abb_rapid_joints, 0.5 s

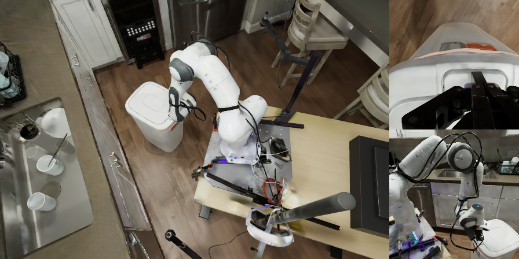R joints -29 53 1 -131 -5 192 -5, 420 -211 -326, 11 -3 -99, 29 96 0, 0. Camera 71 500 1046, 12 -42 -90, -96 -28 0
MoveAbsJ [-29.2,53.0,1.0,-131.3,-5.4,191.5,-5.3], vmax, fine, tool0;
g_MoveTo 0.1;

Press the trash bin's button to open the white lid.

MoveAbsJ [-29.0,55.2,0.9,-129.8,-5.4,193.4,-5.3], vmax, fine, tool0;
g_MoveTo 0.0;
